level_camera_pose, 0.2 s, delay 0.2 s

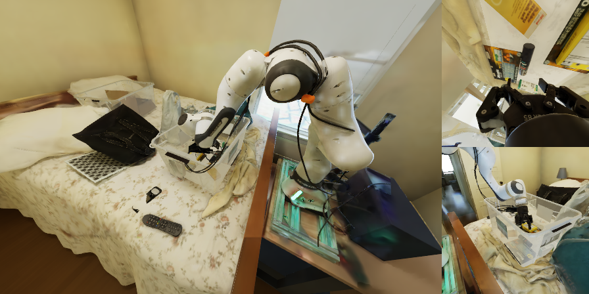R -16 577 706, 44 81 40, -88 30 36, 76. Camera 679, 4 63 78, 100 -7 0
R496644426544581540412530536076

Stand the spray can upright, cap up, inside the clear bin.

R492645429541582541410528533076
